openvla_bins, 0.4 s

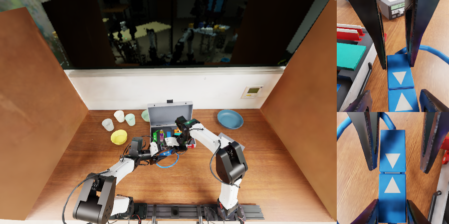R 22 237 788, -50 72 48, -34 -68 65, 24. L -26 250 786, 90 6 44, 27 72 -64, 45. Camera 878, -2 -68 -74

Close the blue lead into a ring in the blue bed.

128 130 129 129 130 126 0 114 130 121 125 126 126 121
